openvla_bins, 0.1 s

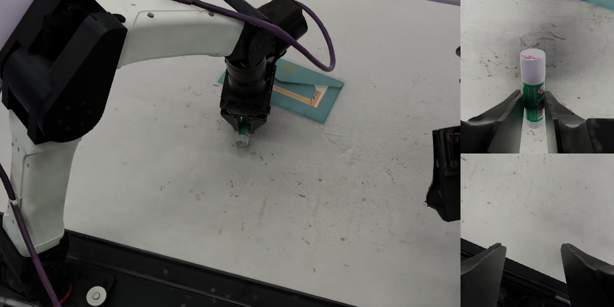R 279 45 568, -11 -7 99, 98 -16 10, 56. L 27 -53 812, 6 28 96, 98 16 -11, 19. Camera 702, 0 -52 -86

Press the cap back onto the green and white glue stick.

128 128 128 128 128 128 159 128 128 128 128 128 128 0
